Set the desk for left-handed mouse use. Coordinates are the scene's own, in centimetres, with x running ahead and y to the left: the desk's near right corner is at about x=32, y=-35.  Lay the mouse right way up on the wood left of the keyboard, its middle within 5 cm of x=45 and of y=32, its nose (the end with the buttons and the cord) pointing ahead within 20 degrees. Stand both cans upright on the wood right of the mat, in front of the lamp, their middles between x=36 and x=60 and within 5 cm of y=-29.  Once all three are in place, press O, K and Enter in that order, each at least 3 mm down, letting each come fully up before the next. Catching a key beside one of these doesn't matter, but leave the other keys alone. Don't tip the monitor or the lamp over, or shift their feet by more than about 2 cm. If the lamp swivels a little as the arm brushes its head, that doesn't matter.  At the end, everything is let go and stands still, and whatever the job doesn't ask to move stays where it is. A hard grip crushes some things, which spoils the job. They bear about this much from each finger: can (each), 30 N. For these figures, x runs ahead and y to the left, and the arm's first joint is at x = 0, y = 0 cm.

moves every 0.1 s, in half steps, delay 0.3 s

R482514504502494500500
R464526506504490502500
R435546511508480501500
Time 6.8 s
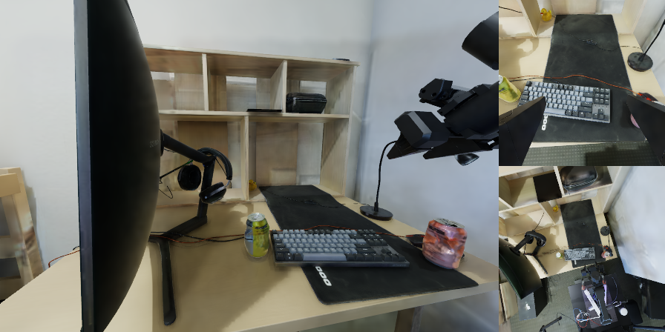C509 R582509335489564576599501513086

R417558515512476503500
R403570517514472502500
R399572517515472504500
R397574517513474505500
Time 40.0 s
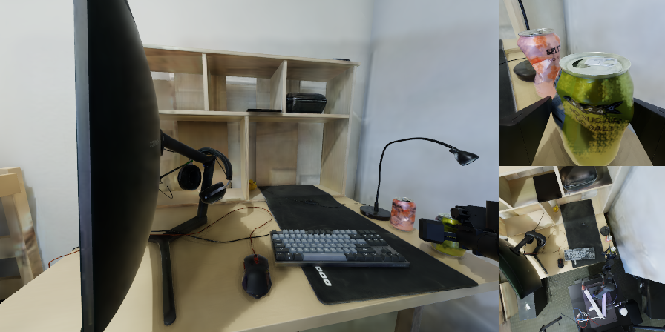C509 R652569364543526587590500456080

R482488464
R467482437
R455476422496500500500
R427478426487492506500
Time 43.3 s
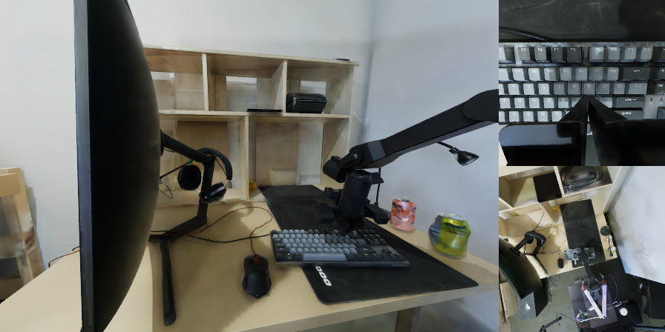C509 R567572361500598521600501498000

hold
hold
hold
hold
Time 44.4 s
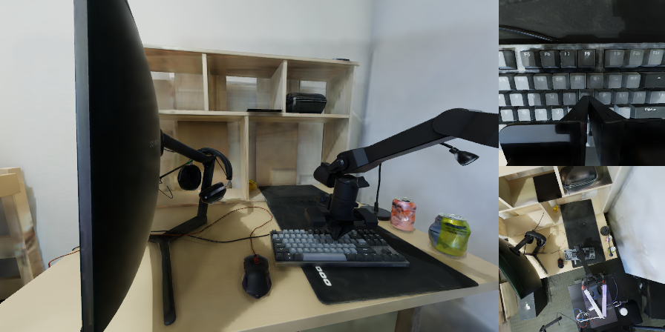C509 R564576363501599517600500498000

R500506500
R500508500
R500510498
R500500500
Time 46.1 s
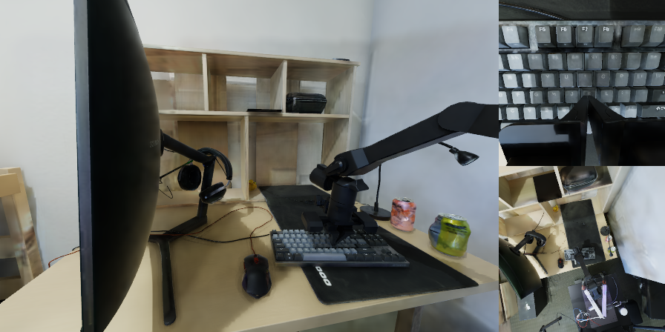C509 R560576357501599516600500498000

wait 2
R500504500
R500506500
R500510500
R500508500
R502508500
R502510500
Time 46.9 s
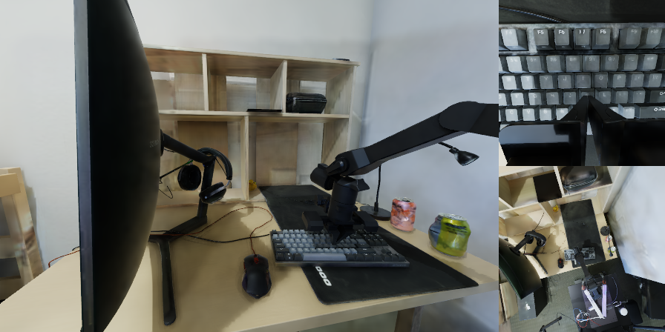C509 R560577358501599517600500498000

R502512498
R500508498
R502508500
R500500500
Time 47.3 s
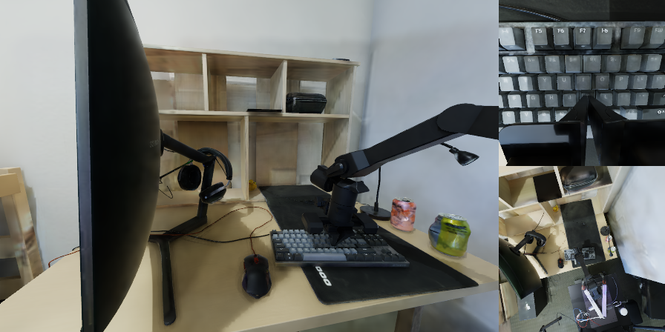C509 R560578358501599517600500498000

R500500500
hold
hold
hold
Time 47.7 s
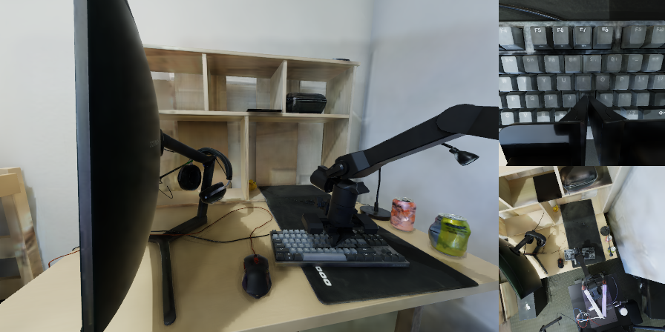C509 R560578358501599517600500498000

R500486500
R500470500
R544474499
R590486496
R612502496
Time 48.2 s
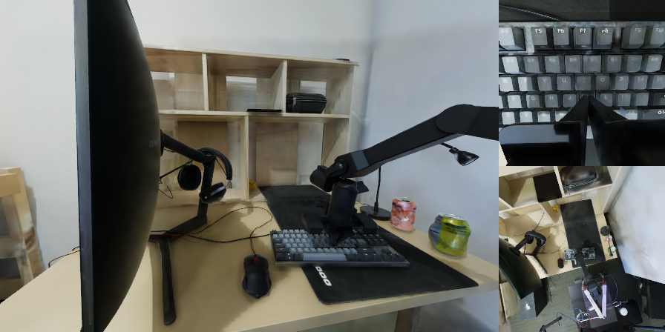C509 R560578358501599517600500498000

R604508495
R560510495
R526510497
R504502500
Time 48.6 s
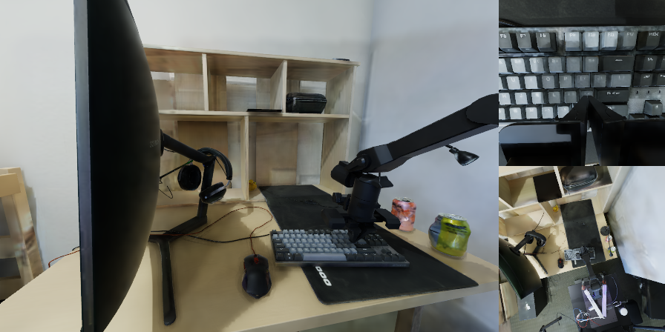C509 R577575358501599517600499497000

hold
hold
hold
hold
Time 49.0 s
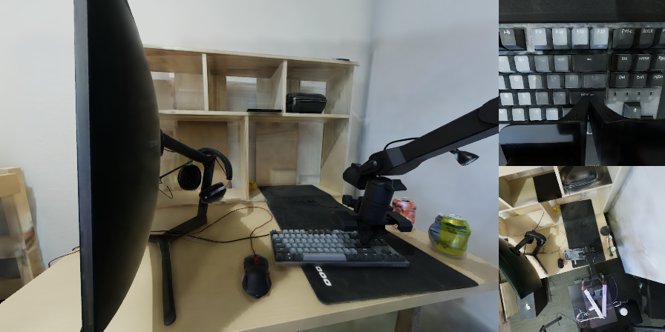C509 R582576357501599517600500498000

R500504500
R500508502
R500510500
R500508500
R500508498
R500510498
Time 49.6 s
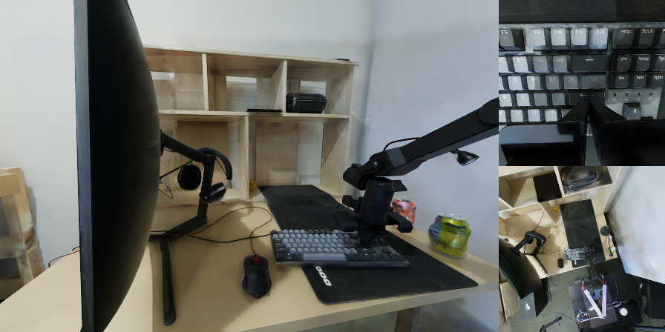C509 R582577357500599517600500498000

R500510500
R500508500
R500500500
hold
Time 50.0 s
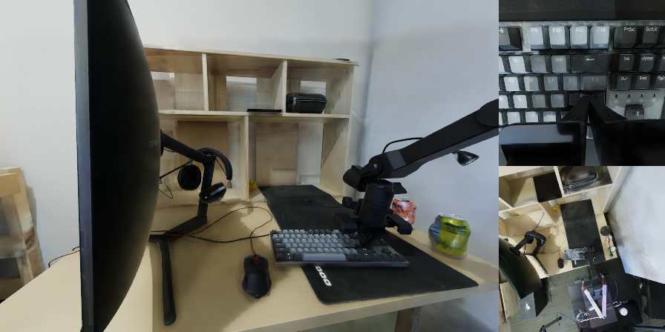C509 R582578357500598517600500498000

hold
hold
hold
R500482500500500500540
R500462500500500500540
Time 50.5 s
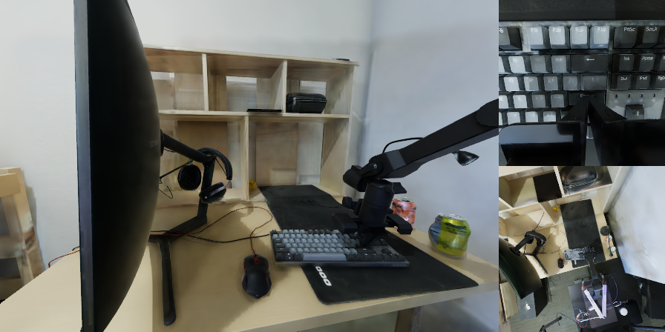C509 R582578357500599517600500498000

R500456486508498501540
R503458472518494502540
R504448449530490501539
R507434435536488500527
R506422431542488499505
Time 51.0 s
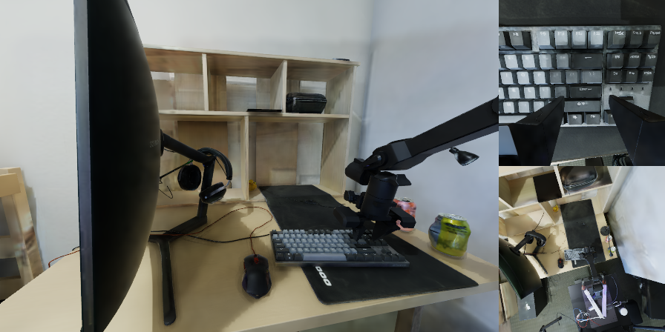C509 R582572356500598520600501499053

R506426431540488500500
R504442443532492500500
R504456459524494499500
R502476480512498499500
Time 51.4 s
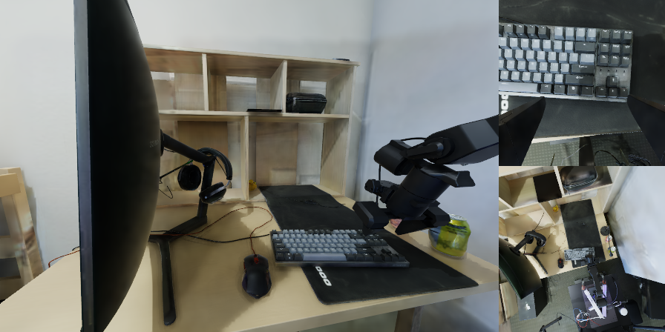C509 R584560345497591541600501506087

R501492492
hold
hold
hold
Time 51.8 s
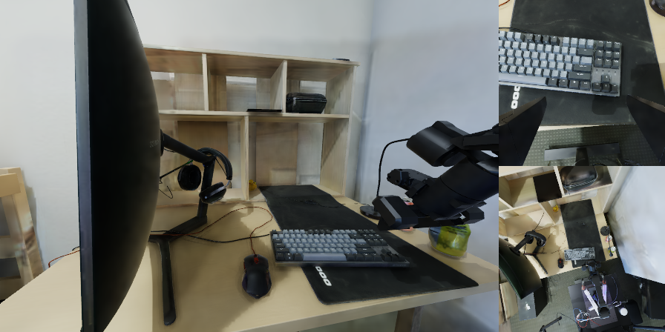C509 R584551337495582556599499510085

hold
hold
hold
hold
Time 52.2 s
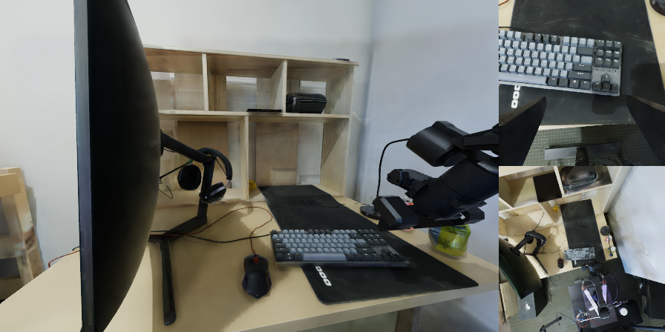C509 R584551337495583556599499510085

hold
hold
hold
hold
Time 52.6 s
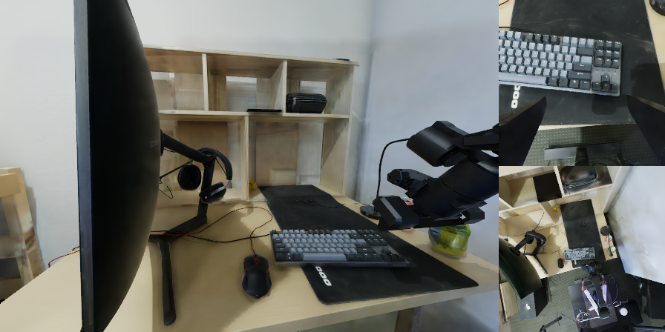C509 R584551337495583556599499510085

hold
hold
hold
hold
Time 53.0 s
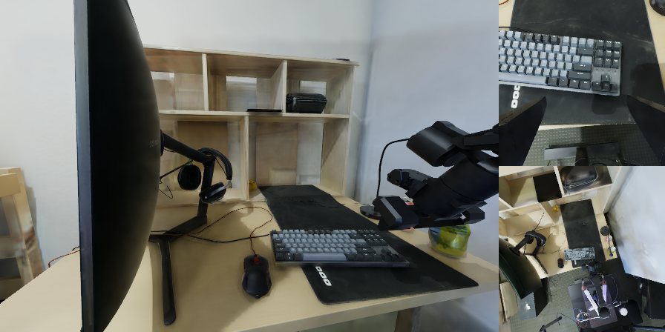C509 R584551337495583556599499510085

done
